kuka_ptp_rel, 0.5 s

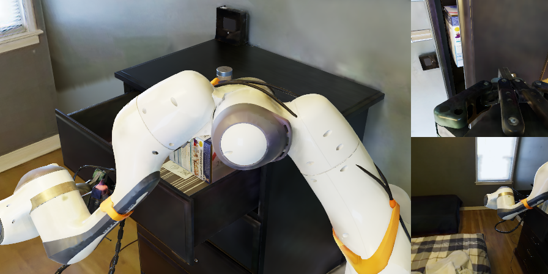R joints 30 36 13 -92 -64 80 52, 579 182 -66, 24 -91 -35, 2 37 -93, 0. Camera -290 695 678, 63 -58 -52, -68 -74 0

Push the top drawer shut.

PTP_REL {A1 -3.45, A2 -3.30, A3 -1.05, A4 -6.68, A5 -1.68, A6 4.50, A7 1.46}
GRIP(0.1)
